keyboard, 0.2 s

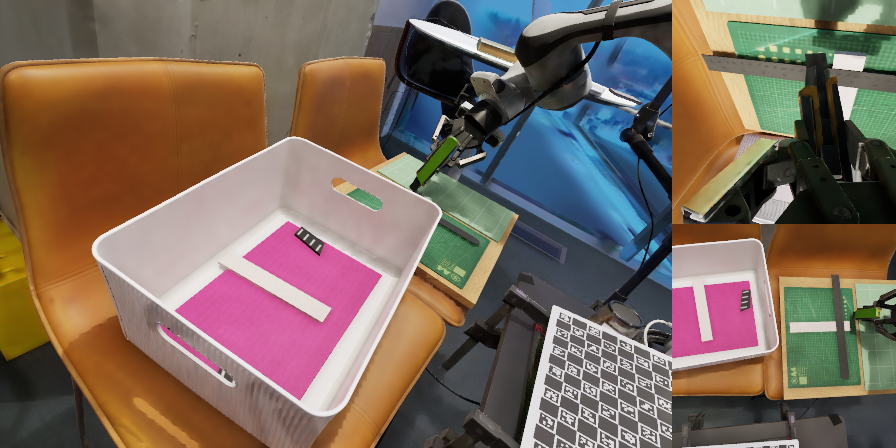R 321 313 715, -55 76 -35, 74 24 -63, 32. Camera 440, 17 60 79, 96 -27 0

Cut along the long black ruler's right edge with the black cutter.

> s1 x32
